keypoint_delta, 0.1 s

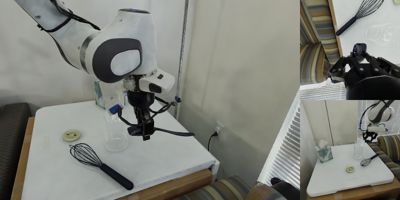R 0 348 482, 9 99 13, -32 -10 94, 54. Camera 477, 3 44 90, 100 -6 0

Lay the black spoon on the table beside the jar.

R498533485517489541538500464
